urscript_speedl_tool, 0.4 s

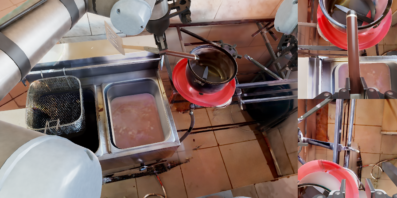R 480 525 439, -2 100 6, 24 6 -97, 34. L 84 544 495, 24 97 4, 20 -1 -98, 19. Camera 1630, 6 87 48, 100 -7 0

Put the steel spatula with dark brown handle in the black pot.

speedl(in_tool([0.000, 0.000, 0.000, 0.00, 0.00, 0.00]), a=5) # right
rq_move(158) # right
speedl(in_tool([0.128, -0.002, 0.045, 0.00, -0.24, 0.00]), a=5) # left
rq_move(255) # left
